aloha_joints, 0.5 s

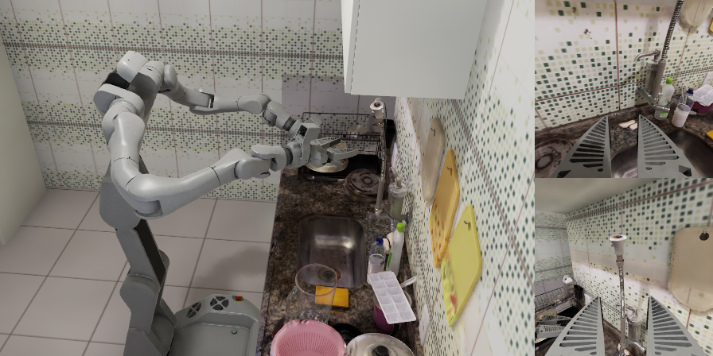R joints -10 -71 -57 -114 83 -18 0, 704 -75 560, 75 64 -19, 65 -76 0, 75. L joints 57 46 13 -106 -51 40 3, 711 237 308, 85 -29 -44, -32 -95 0, 46. Camera 614 -1548 1431, -9 82 -56, 99 11 0
[1.000, 0.811, 0.225, -1.851, -0.893, 0.697, 0.054, 0.38, -0.180, -1.231, -0.999, -1.983, 1.447, -0.319, 0.006, 0.62]

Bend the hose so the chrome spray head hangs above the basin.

[1.128, 0.877, 0.116, -1.917, -0.934, 0.657, 0.038, 0.40, -0.028, -1.111, -0.973, -1.910, 1.508, -0.486, -0.050, 0.63]
